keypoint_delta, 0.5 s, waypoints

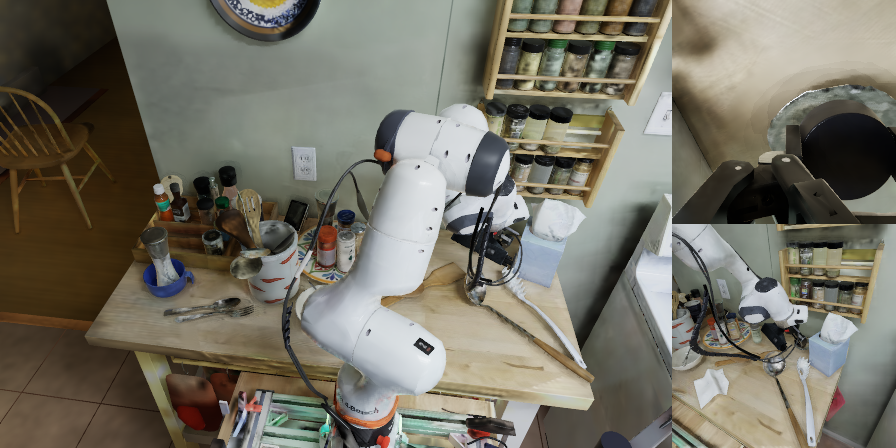R 423 932 1027, 18 90 41, -80 -11 59, 50. Camera 979, 0 64 77, 100 0 0

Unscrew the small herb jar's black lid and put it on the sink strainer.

R501504506463497523528505476
